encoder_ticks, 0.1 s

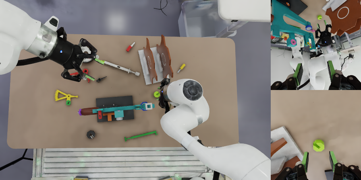R joints -22 16 46 -122 -7 138 125, 535 -172 59, 3 14 -99, -99 11 -1, 45. L joints 35 53 -84 -68 6 93 -92, 600 106 350, -31 -70 -65, 87 -49 11, 53. Camera 476 10 1020, 8 -6 -99, 0 -100 6
1796,2229,2566,656,1969,3623,3466,45,2451,2653,1093,1270,2112,3101,999,53

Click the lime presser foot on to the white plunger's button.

1804,2253,2558,653,1946,3643,3481,46,2451,2653,1093,1270,2112,3101,999,53
